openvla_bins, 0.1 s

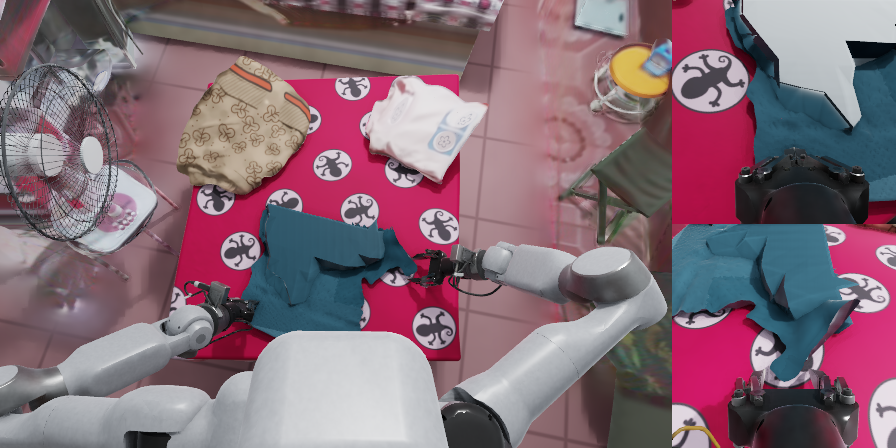R 214 130 1291, -62 13 77, 21 -92 32, 60. L -216 218 1244, 34 -2 94, 89 32 -32, 0. Camera 1277, 0 -33 -94

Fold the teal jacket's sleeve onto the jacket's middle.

128 128 128 128 128 128 150 128 128 128 128 128 128 0
